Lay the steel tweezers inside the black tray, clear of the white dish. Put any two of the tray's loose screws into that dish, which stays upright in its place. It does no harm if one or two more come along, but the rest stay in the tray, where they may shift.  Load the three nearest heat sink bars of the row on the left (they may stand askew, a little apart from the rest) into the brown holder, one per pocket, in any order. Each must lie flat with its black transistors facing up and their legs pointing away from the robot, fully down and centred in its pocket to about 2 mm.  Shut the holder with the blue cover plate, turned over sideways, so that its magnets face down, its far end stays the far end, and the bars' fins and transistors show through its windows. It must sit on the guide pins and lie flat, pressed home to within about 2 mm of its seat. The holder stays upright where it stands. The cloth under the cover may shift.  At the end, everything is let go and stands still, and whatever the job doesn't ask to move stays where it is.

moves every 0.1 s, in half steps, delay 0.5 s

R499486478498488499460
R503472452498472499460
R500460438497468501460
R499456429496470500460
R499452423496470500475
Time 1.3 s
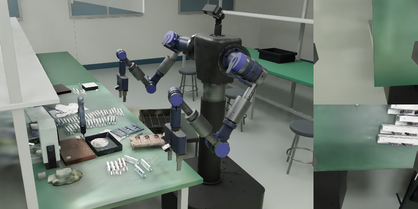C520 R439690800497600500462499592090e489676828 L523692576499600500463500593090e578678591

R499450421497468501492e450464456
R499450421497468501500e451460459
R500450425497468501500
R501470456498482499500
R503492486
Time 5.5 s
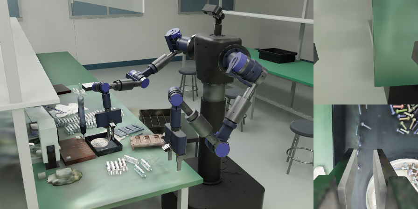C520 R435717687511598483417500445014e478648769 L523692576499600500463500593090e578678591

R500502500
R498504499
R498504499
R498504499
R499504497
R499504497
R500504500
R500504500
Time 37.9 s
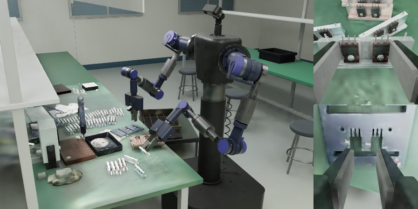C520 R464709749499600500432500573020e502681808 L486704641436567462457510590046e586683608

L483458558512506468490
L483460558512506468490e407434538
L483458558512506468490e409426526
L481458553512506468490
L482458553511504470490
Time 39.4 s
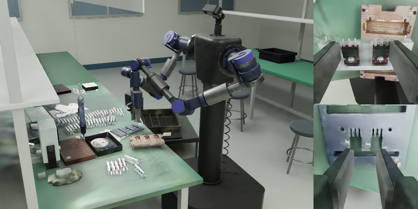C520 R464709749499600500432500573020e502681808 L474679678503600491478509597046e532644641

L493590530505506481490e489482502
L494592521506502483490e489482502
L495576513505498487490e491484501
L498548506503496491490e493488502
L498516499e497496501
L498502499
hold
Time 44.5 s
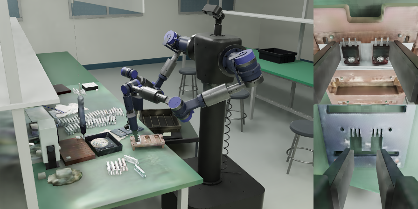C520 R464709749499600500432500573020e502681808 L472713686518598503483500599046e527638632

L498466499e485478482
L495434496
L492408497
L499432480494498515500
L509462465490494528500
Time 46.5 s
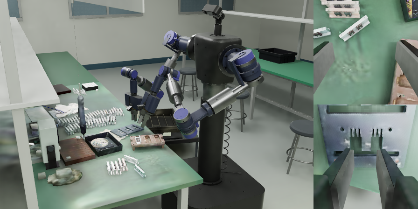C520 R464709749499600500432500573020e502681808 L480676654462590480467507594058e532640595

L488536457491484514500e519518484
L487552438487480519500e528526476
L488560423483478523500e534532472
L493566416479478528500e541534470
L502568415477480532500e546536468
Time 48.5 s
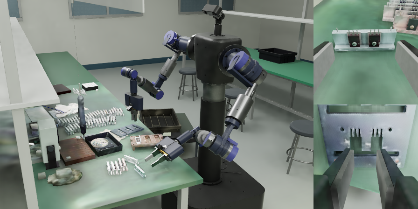C520 R464709749499600500432500573020e502681808 L492713617420536451448501585058e564660573

L485510490e499498497
L457532473e494490493
L454534468e492488493
L477514483e495494496
L495502496
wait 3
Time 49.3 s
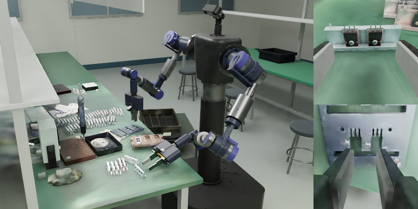C520 R464709749499600500432500573020e502681808 L487718614420536452449501586058e564659573

L493500495e498498499
L481500487e494494498
L480500486500498500500e494494498
L490500492e497498501
hold
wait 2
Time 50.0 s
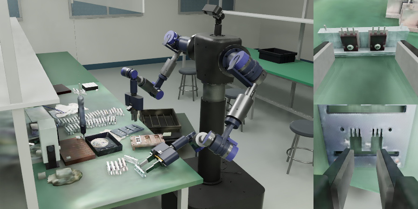C520 R464709749499600500432500573020e502681808 L484719612420536452449501586058e563658572

hold
L500500500500500500469
L500500500500500500469
L500500500500500500482
L499500502500500500482
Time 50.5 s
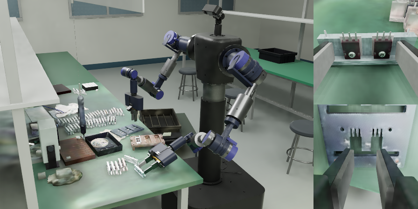C520 R464709749499600500432500573020e502681808 L482719611421536451448501585058e563657571

L500500500500500500482
L500494500
L500488500
L504466501
L506446502
L503456520505502487490
L501472537510504472490
L500472545512504468490
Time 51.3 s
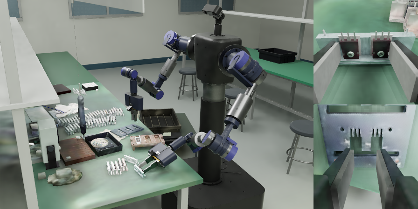C520 R464709749499600500432500573020e502681808 L482719611421536451448501585046e562657571

L500466551511506470490
L502462558511506470490e476498523
L502460563512504468490e474504535
L502460569514504469490
L502456569511506470490
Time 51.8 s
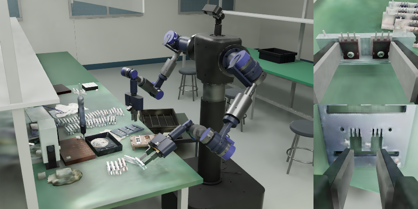C520 R464709749499600500432500573020e502681808 L483709615426549454450505586046e559653569

L501454571511506470490
L501454573512506468490
L503454572512506468490e457492569
L503452572511506470490e460492575
L503456572511506470490
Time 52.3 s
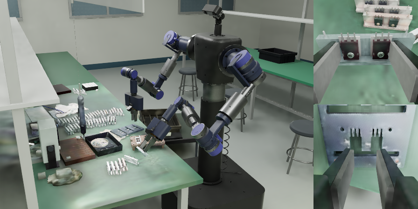C520 R464709749499600500432500573020e502681808 L484699631443573464456510589046e550651577

L502458569512504468490
L502474539507502481490
L500492511
hold
hold
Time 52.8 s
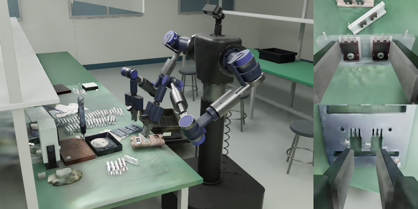C520 R464709749499600500432500573020e502681808 L485687650466591475465513593046e538647593

hold
L500504504501502498490e499500504
L500518517499504491490e493496512
L499534532501506481490e486490527
L500546545502508473490e482486538
L503552555504510467490e478480547
L505552562507510464490e479476552
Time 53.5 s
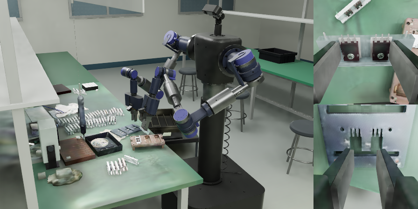C520 R464709749499600500432500573020e502681808 L485682657476595479468512594046e532643601

L508548565509506463490e478474558
L510542566513502466490e481474557
L507534562513500471490e484474554
L504526557513498475490e488476551
L503518550513498481490e490478543
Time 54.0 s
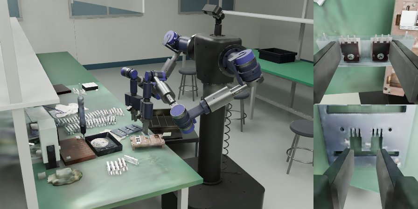C520 R464709749499600500432500573020e502681808 L485694667498598482478517596046e529640609

L501510539509498486490e492482533
L500504523505498491490e496488522
L499502508e499496508
hold
hold
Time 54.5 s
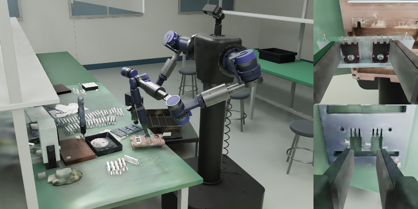C520 R464709749499600500432500573020e502681808 L487704683525597494484511598046e524634623

hold
hold
L498506499500500506490e503506491
L493518502498502516490e508518477
L492520504497502518490e508518479
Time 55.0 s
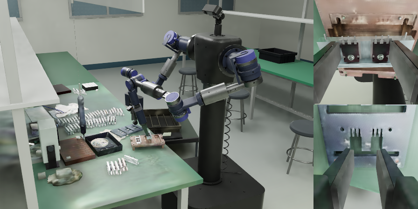C520 R464709749499600500432500573020e502681808 L487705688530595497484508598046e524632627

L497512501498500510490e505510487
L499502497
L499500497
hold
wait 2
L500504500
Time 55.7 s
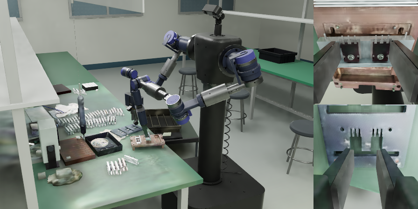C520 R464709749499600500432500573020e502681808 L486708689520598496484507598046e524634624

L503508499
L503510499
L501510498
L502506501
L503502503
L501504503504500501490
L502506501e498498482
L501506496508500501490e499498474
L501504498513500500490
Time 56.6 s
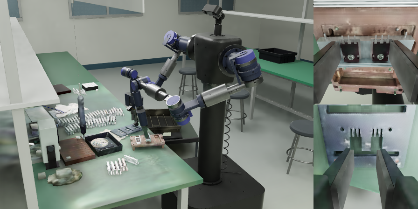C520 R464709749499600500432500573020e502681808 L486709688520598496484507598046e525635624

L504504500506500500490
L504502500
L504502500
L504502500
L503504499
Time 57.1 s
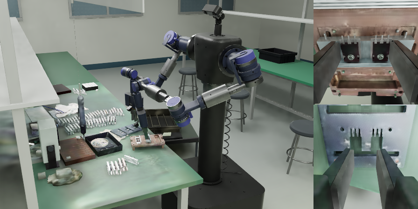C520 R464709749499600500432500573020e502681808 L486711688519598501484502599046e525635620

L502506501
L502506501
L500500500
hold
hold
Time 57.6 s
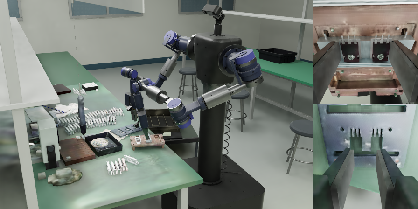C520 R464709749499600500432500573020e502681808 L487711689518598503484500599046e526636618

hold
L504500501500498500490
L504500500502496501490
L504500500
L506500500
L504502500
L503504499
L502504501
L502506501
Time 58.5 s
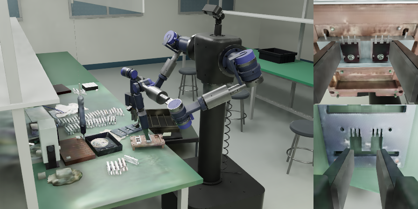C520 R464709749499600500432500573020e502681808 L487711688518598504483500598046e526637617

L502506501
L502504501
L502504501500500496490
L502504501500500494490
L501504498500500494490
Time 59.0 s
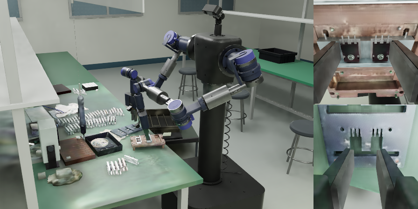C520 R464709749499600500432500573020e502681808 L488712688518598504482499598046e526637617

L501504498500498494490
L500504500502498494490
L501506503502500494490
L502506501500500494490
L500500500500500500490
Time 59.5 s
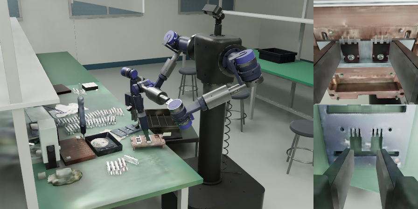C520 R464709749499600500432500573020e502681808 L488713688520598504483499598046e526637618

L500500500500500500490
hold
L500500500
L500498500
hold
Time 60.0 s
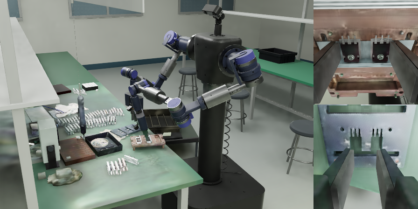C520 R464709749499600500432500573020e502681808 L488713688525597505482500598046e526636620

L502498501500500500514
L500494500500500500505
L499494497500500500504
L500494500
L498482499
